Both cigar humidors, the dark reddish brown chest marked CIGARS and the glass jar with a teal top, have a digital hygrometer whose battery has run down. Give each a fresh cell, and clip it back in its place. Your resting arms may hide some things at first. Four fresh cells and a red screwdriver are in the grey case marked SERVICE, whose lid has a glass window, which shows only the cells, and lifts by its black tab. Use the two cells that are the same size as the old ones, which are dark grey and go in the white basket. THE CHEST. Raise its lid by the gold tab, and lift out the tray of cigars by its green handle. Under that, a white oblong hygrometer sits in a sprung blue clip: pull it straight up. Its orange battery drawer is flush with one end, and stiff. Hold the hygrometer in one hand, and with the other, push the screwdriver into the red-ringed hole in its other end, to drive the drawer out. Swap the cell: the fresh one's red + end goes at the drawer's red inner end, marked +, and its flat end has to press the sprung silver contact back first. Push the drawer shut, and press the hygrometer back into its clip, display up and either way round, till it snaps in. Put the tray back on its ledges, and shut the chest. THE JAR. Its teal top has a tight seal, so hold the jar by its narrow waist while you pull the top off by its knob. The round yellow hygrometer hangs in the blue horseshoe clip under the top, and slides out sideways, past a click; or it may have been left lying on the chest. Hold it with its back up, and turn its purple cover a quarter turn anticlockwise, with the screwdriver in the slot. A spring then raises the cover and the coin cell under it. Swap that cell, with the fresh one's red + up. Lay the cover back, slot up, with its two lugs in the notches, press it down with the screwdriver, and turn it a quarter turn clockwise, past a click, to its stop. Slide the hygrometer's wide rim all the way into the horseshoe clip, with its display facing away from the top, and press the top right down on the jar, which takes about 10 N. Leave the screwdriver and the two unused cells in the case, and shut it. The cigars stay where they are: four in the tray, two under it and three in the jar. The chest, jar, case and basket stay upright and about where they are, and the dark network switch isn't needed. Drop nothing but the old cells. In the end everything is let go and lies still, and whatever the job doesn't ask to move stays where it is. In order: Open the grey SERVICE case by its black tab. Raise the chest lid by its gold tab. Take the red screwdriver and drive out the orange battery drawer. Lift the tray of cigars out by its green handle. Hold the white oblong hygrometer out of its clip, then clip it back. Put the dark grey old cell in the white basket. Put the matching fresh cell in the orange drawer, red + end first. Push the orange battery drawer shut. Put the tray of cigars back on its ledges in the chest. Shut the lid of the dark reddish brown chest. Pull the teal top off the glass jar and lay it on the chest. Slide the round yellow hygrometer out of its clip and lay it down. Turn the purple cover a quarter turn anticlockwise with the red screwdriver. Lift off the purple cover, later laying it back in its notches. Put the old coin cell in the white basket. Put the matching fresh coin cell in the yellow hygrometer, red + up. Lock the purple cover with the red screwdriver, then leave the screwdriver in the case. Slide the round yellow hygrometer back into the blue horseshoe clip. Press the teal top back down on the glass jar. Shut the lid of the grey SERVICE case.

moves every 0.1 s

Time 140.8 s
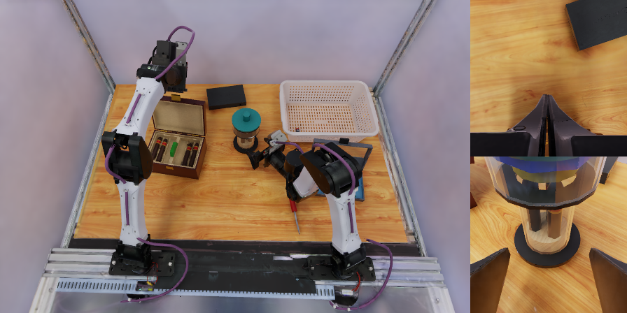C559 R513729401436502577577502564084 L449696439514571569598498482000

L502500500
L502503500
L502503500
L502503500
L502503500
L502502500
L501502500
L501502500
L500502500
L500502500
L500502501
L500502500
L499503491
L497503481
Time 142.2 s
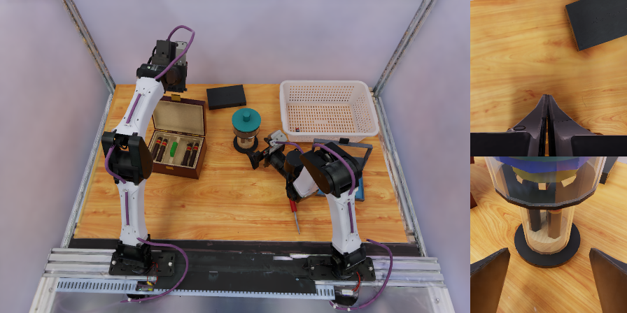C559 R513729401436502577577502564084 L449697438514571569598498482000

L495502472
L494495470500500500500
L494495468498500501500
L494499467496500501500
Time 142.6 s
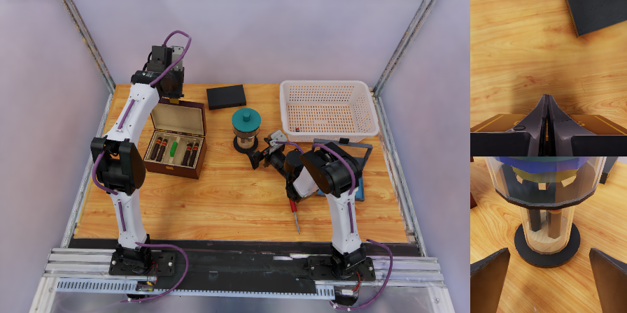C559 R513729401436502577577502564084 L448694431514570570598498482000

L494503465494500501500
L493505462493500501500
L493506460492500502500
L493508457490500502500
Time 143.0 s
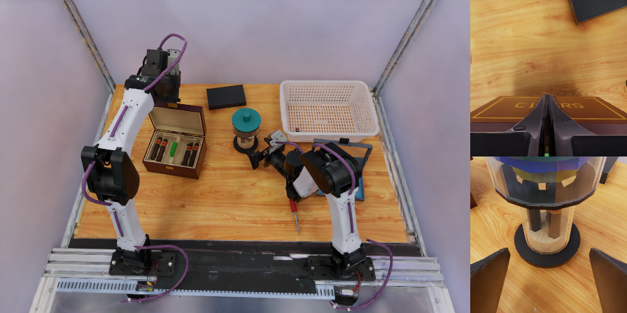C559 R513729401436502577577502564084 L446690422514571569598498482000

L492511453490500502500
L491514450490500502500
L490520445490500502500
L490523444491500502500
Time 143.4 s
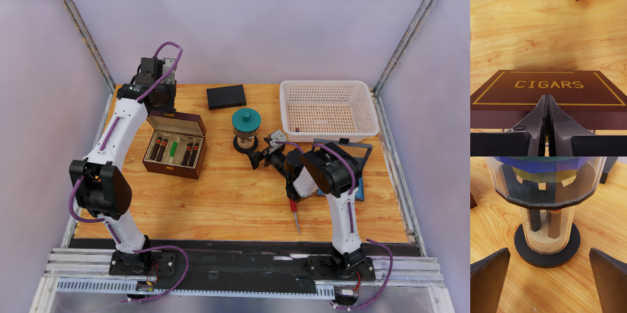C559 R513729401436502577577502564084 L444689409513574566598498482000

L493522458493500501500
L493526462494500501500
L493530464496500501500
L495530469495500501500
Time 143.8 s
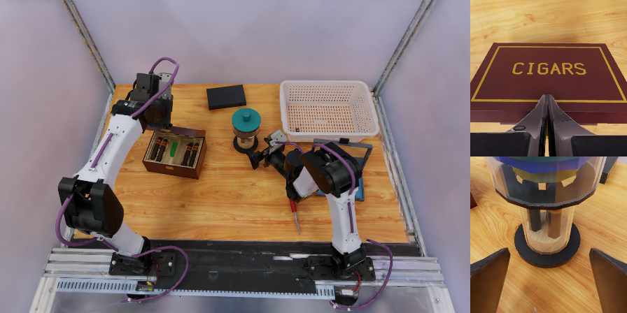C559 R513729401436502577577502564084 L442694397513576564598498482000

L495534468496500501500
L495534473
L496534476
L496536478
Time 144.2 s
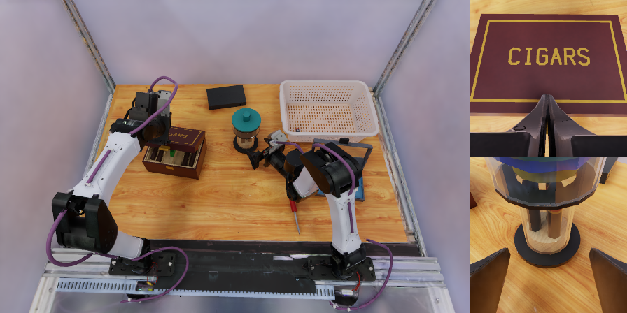C559 R513729401436502577577502564084 L441701388513577563598498482000

L497534485
L497536485
L498529489
L499524494
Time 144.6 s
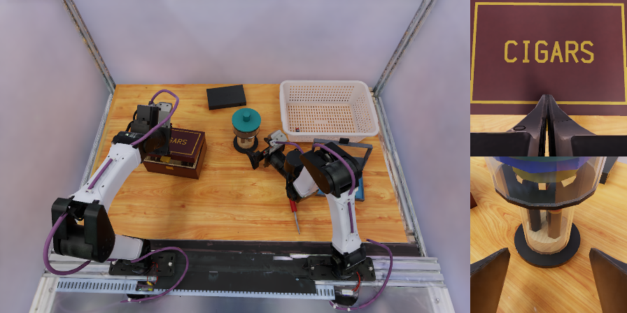C559 R513729401436502577577502564084 L440708383513578562598498482000

L499521497
L499523495
L499522494
L499520495
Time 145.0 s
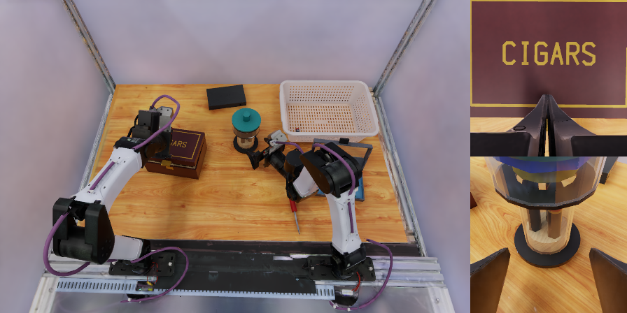C559 R513729401436502577577502564084 L440712383513577562598498482000

L499518496
L499518495
L499518495
L499517495
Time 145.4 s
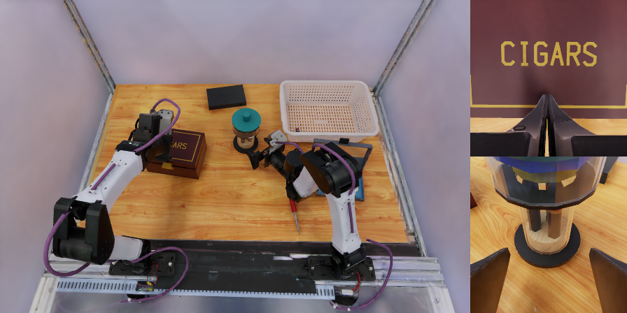C559 R513729401436502577577502564084 L440715382513577563598498482000

L499514496
L499512496
L499511496
L499511496
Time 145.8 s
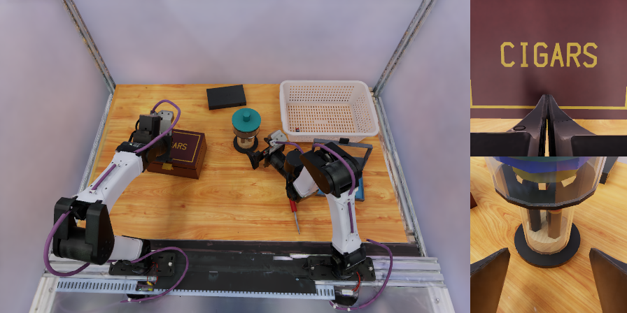C559 R513729401436502577577502564084 L440716382513577563598498482000

L499511496
L499511495
L499510496
L499506497
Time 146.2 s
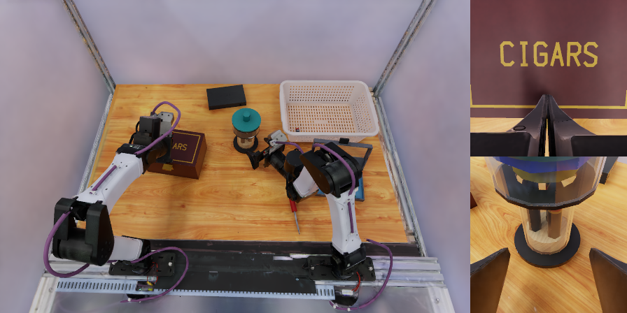C559 R513729401436502577577502564084 L440717382513576564598498482000

L499506497
L499506497
L499506497
L501488495498501500500
L503471493499503499500
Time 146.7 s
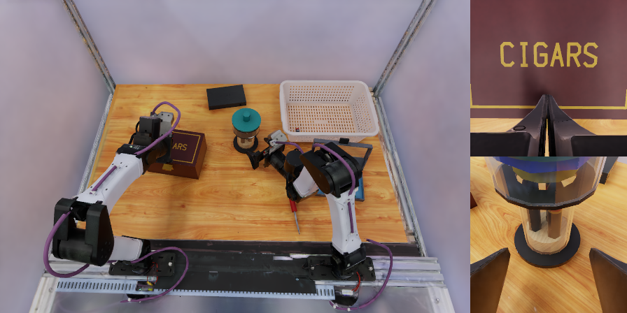C559 R513729401436502577577502564084 L440717382513576564598498482000

L509458496501508496500
L516447502505513494500
L523444512510518490500
L528449515512522489500
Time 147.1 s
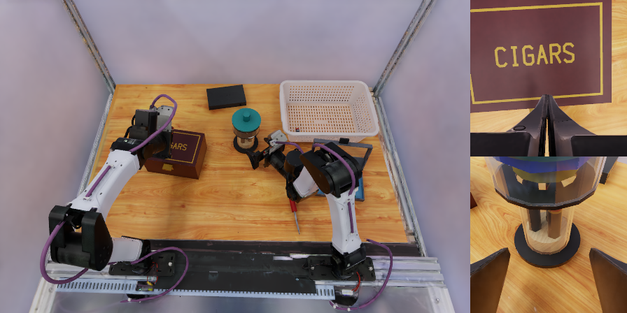C559 R513729401436502577577502564084 L443708381521575563597494475000

L531456517513525488540
L531457520514525487540
L533459525515526487540
L534459530516526486511
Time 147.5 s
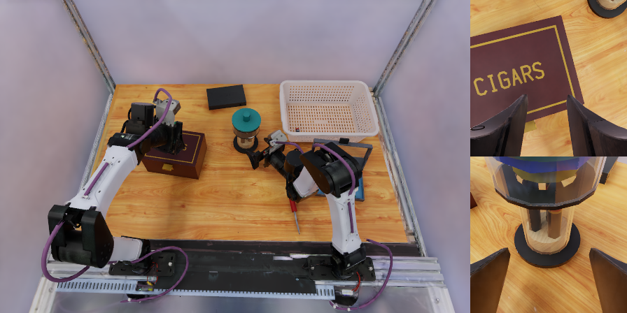C559 R513729401436502577577502564084 L452701384544566560587485453044

L536462531517527486506
L536462531518527485500
L537463531520527485500
L537464531520527485500
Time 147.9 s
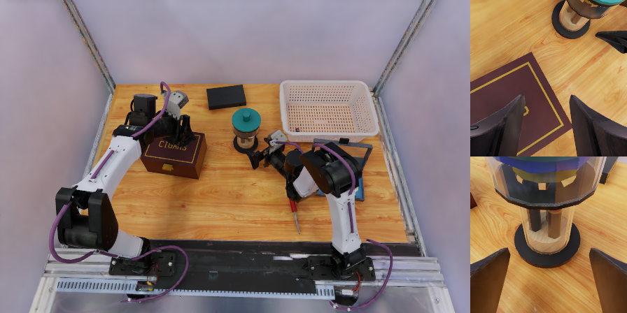C559 R513729401436502577577502564084 L460698390562556554574479437048

L538466531521527485500
L538467530521527485500
L540470529521527484500
L541471527521528484500
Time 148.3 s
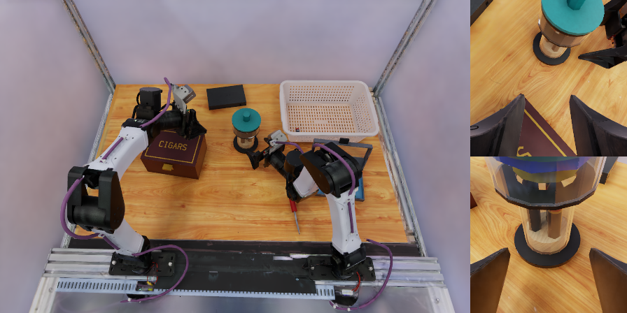C559 R513729401436502577577502564084 L471697398581540543554478419048

L543474526522528484500
L544476524522528484500
L543478520522527484500
L538479517520525486500
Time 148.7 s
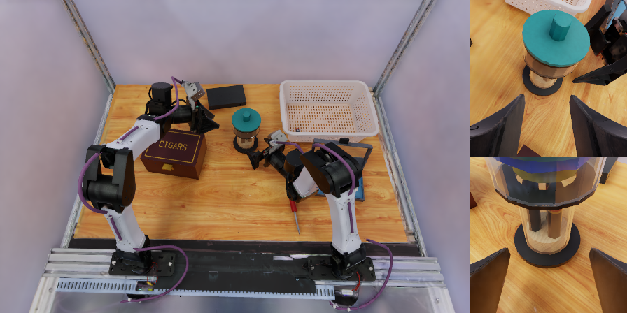C559 R513729401436502577577502564084 L482700405593525528532481407048

L532478514518521487500
L521475510515516490500
L518477507513513492500
L515479507511512493500
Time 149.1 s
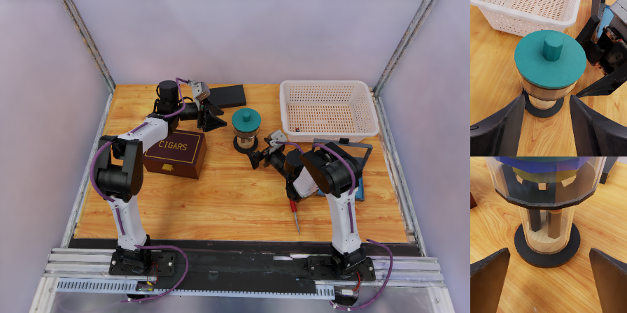C559 R513729401436502577577502564084 L488699407597515517519489402048

L516483507510511493500
L515487506508510494500
L512489505507509494500
L511486506507509495500
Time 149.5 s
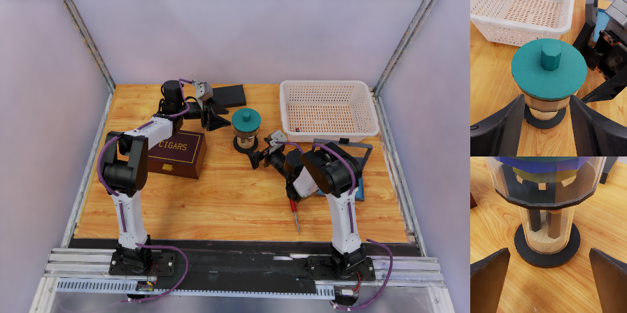C559 R513729401436502577577502564084 L492700409599511511512492401048

L511485507508508495500
L511485506507508495500
L509486504506507496500
L506486503505505497500
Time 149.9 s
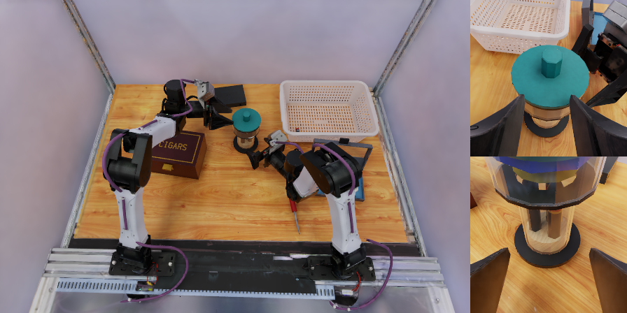C559 R513729401436502577577502564084 L494700409599508507507494400048

L503485503504504498500
L502485503504503498500
L502486503504503498500
L502486504504503498500
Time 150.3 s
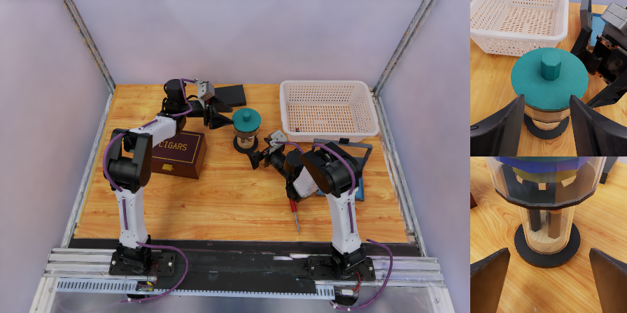C559 R513729401436502577577502564084 L494699410600507505506496400048

L502488503503502499500
L501494502
hold
L500503499
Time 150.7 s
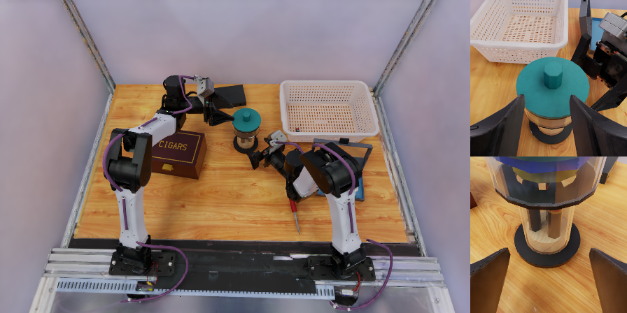C559 R513729401436502577577502564084 L495696410600505504504499400048

L500503500
L500503500
L500503500
hold
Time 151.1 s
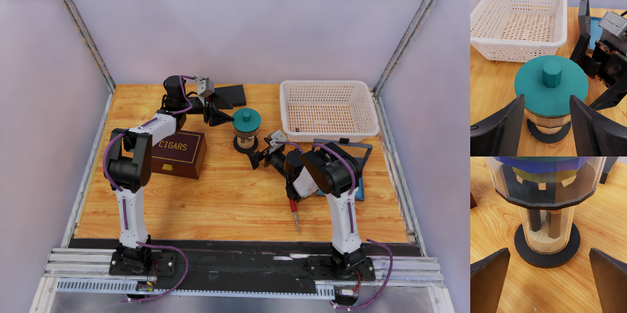C559 R513729401436502577577502564084 L495697410600506504504497400048

hold
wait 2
R493501507 L509503500501502500500
R485501515 L518506499501504500500
R479502522 L524508498501505500500
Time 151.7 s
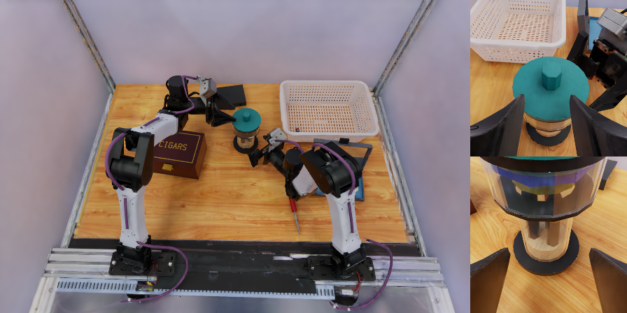C559 R512727403436500577577502564084 L496697410600506502503497400048

R477509522 L525508498501505500500
R484519513495500497500 L516504499501503500500
R488524510494501496500 L512501501
R491522510494501497500 L508500502
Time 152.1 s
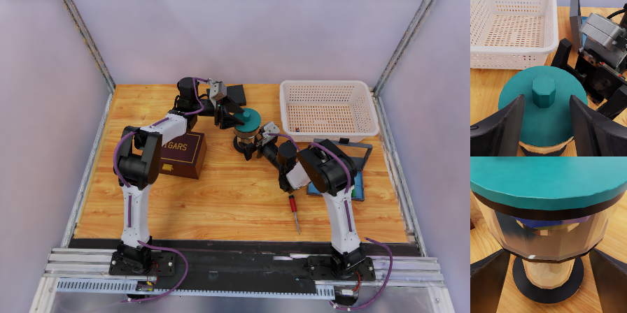C559 R506725409436498576576501564084 L504700408600506496497496400048

R490518512496501498500 L509500503
R490518510496501498500 L508500504
R492517506496501498500 L507499504
R495517502496501498500 L507498504
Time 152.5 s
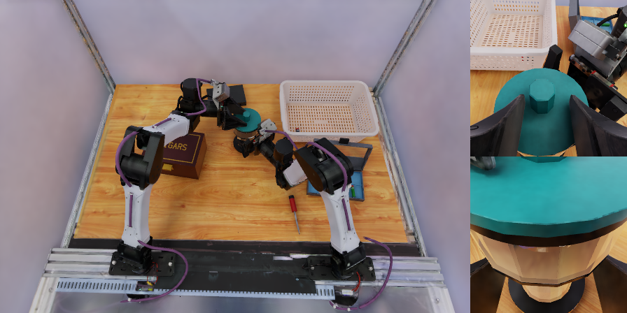C559 R504726412436498577577501564084 L506701408600506496496496400048

R496516501496501498500 L507498505502498499500
R497515500496501498500 L508498506502498499500
R497515500496501498500 L509499505
R497514500497501498500 L507498505
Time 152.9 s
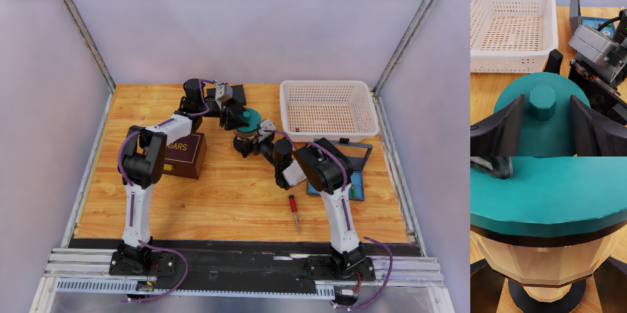C559 R504727412436500577577502564084 L508702408600506495496497400048

R498512500497500498500 L505497505
R499509500 L502497505
R500503501 L501497505
L500497504
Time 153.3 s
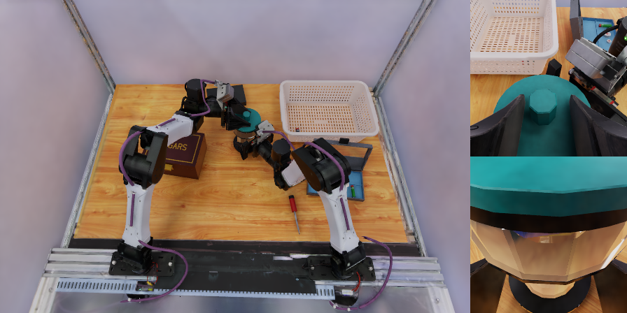C559 R503730412436503577577502564084 L509702408600506496496497400048

L500497504
L500497504
L500498503
L500499502
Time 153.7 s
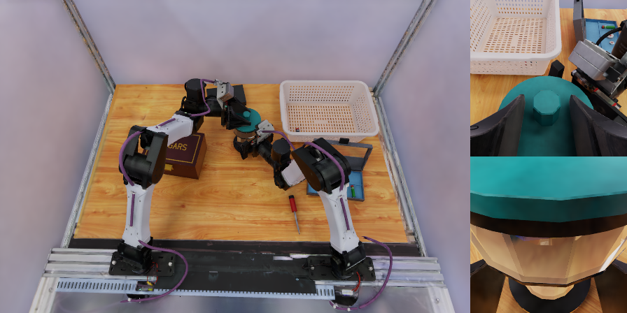C559 R503730412436503577577502564084 L509702409600506497497497400048

hold
hold
hold
hold
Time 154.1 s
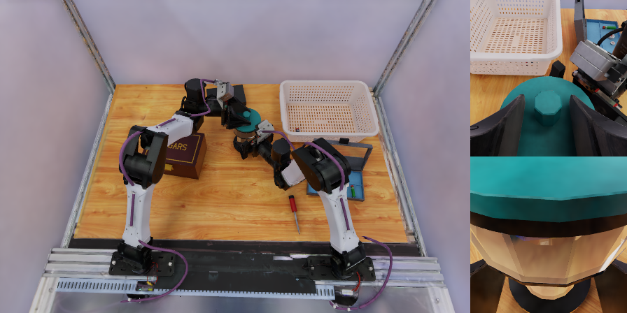C559 R503730412436503577577502564084 L509701410600506498498498400048

R501499500501500500460 L500500500500500500460
R501499500500500500460 L500500499500500500460
R501500500500500500460 L500500499500500500464
R500500499500500500460 L500500500500500500477
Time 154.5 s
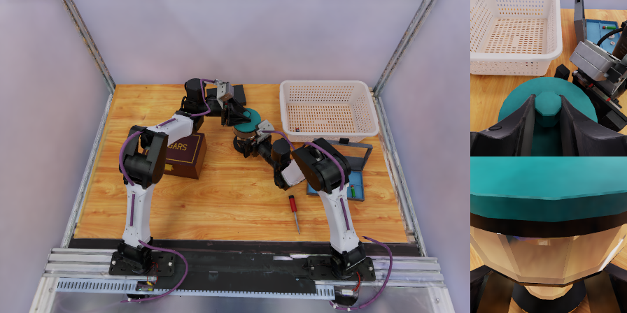C559 R503730412436503577577502564064 L509701410600506498498498400024

R500499499500500500460 L500500500500500500477
R500499499500500500460 L500500500500500500477
R501506498498500499490
R501513496496500498490
R502519495493500496490
R503526493491500495490
R504532492489500494490 L499494500500499500490
R505539490487500493490 L499488500500497500490
R505538490487500493490 L499482500500496500490
R505538490487500493490 L498477499500495500490
R505538490487500493490 L498472499500495500490
R505538490487500493490 L498467499500496500490
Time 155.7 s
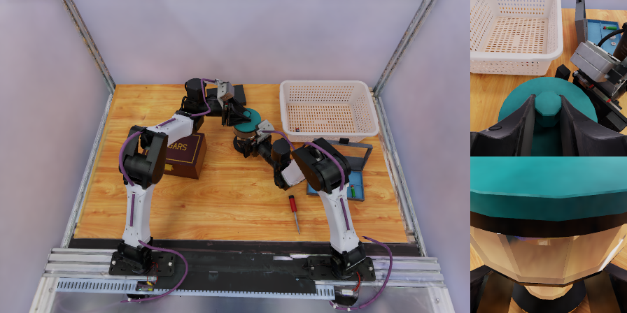C559 R503730412436503577577502564064 L509701410600506499499497400024

R505538490487500493490 L497463498501499500490
R505538490487500493490 L497459497502502499490
R505537490487500493490 L498459497503503499490
R505535491488500493490 L499457496505505498490
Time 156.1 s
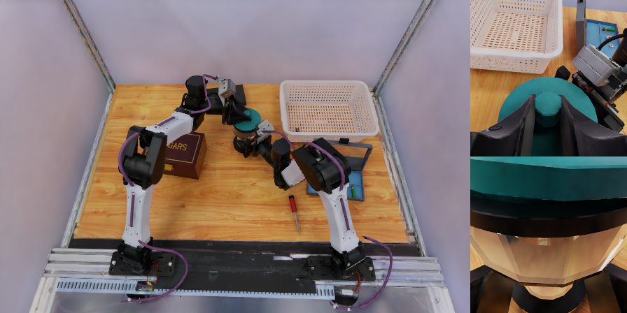C559 R503730412436503577577502564064 L510700410600509500500491400024

R505535491488500493490 L499455495507507497490
R505536491488500493490 L498455494508509496490
R504535491488500493490 L498460493508510496490
R504535491488500493490 L497467492507510497490
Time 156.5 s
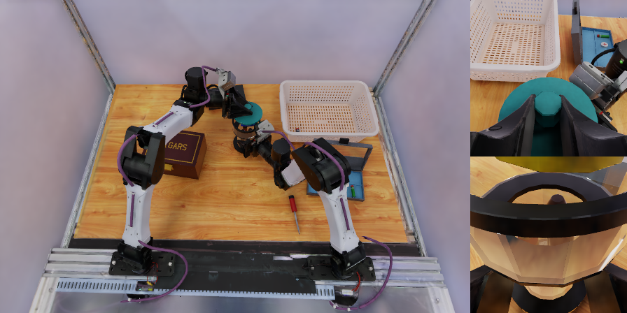C559 R503730412436503577577502564064 L510693411600507496497493400024

R504535491488500494490 L496472491505511498490
R504535491488500494490 L495480492504509498490
R505535491488500493490 L495487493503507499490
R505535491488500493490 L494495494501505499490
